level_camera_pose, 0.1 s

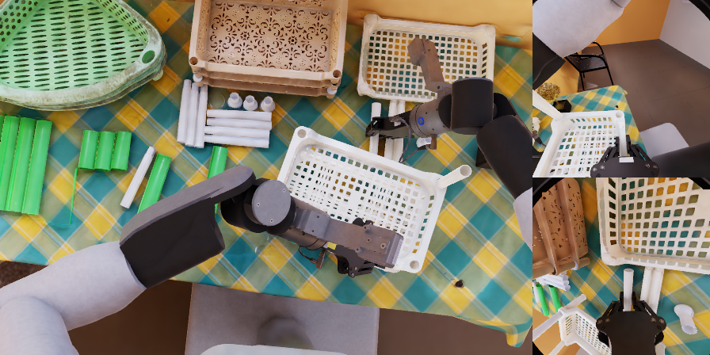R 209 1061 253, -39 92 4, 91 39 -9, 15. L 177 898 15, 73 63 -26, -34 2 -94, 13. Camera 1079, 0 99 16, 100 0 0
R552765313461592504591539491015 L544724254573563474466502406013

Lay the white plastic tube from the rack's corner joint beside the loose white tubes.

R553765314461592504592539491000 L544726254572564474466501406000
